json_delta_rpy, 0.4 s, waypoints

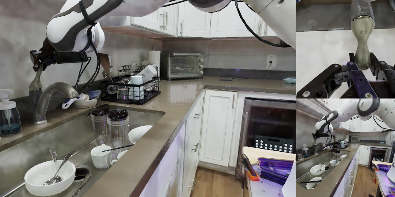R 916 -48 234, 76 -5 -65, 7 100 1, 28. Camera 233 519 302, 35 -90 -24, -93 -36 1

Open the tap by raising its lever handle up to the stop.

{"arm": {"position": {"x": 15.2, "y": -4.3, "z": -1.5}, "rotation": {"roll": -0.6, "pitch": -0.9, "yaw": 0.5}, "grip": 0.00}}
